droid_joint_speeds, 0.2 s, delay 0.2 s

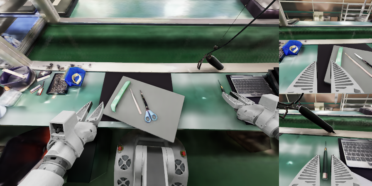R joints -78 -25 9 -99 13 -49 21, 438 -363 26, 84 14 -53, 16 -99 0, 34. L joints 95 18 -13 -143 -45 74 24, 305 283 108, 85 0 -53, 0 -100 0, 42. Base. Camera 144 77 554, 46 5 -89, 7 -100 -1

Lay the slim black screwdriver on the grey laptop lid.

[0.01, -0.01, -0.01, 0.02, 0.00, 0.02, 0.03, 1.00, 0.00, 0.00, 0.00, 0.00, 0.00, 0.00, 0.00, 0.65, 0.000, 0.000, 0.00]
